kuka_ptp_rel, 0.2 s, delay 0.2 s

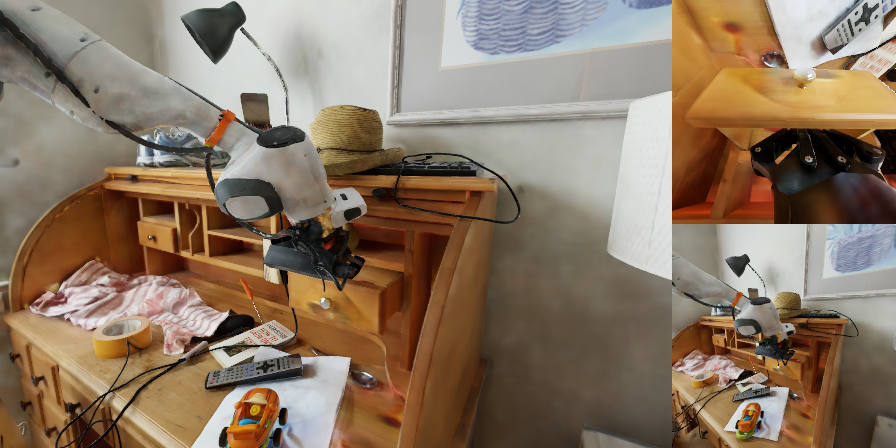R joints -4 38 -21 -91 56 148 -68, 756 -271 199, 54 7 -84, -11 99 1, 2. Camera 236 -662 454, 77 61 -20, 62 -78 0

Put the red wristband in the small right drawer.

GRIP(0.0)
